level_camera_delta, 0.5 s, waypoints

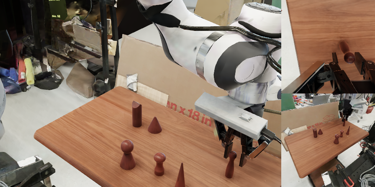R 214 523 584, 0 100 0, -73 0 69, 35. Camera 580, 0 52 85, 100 0 0

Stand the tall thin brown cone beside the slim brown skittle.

R470444489500496499499
